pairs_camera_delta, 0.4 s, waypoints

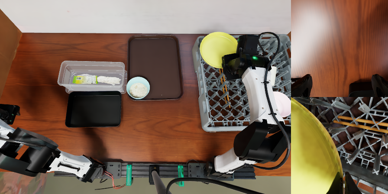R 360 -131 804, 11 -12 99, 19 98 10, 3. L -531 102 731, -12 33 94, 9 -93 35, 65. Camera 903, -1 -34 -94

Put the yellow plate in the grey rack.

R: position x=+50 y=+24 z=+14 rotation rx=-2.2 ry=+0.2 rz=+4.6 grip=-3 | L: position x=+0 y=+0 z=+0 grip=+1
